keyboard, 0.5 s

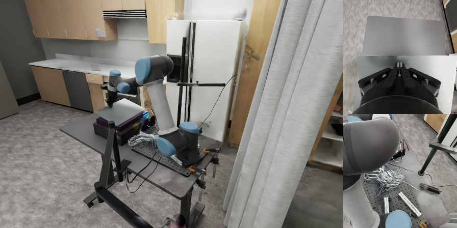R -483 585 1344, -30 94 18, 50 0 87, 1. Camera 785, 0 44 90, 100 0 0

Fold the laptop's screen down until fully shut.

> a2 f5 w1 x1
